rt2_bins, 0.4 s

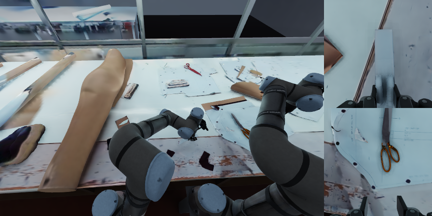R 372 -721 302, 0 0 -100, 21 -98 0, 45. L 389 -238 67, 0 0 -100, -94 -35 0, 25. Camera -57 -1 961, 64 -4 -77, -6 -100 1

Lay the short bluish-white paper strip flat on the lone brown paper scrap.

0 128 128 128 128 128 128 124 152 137 128 128 128 106 255
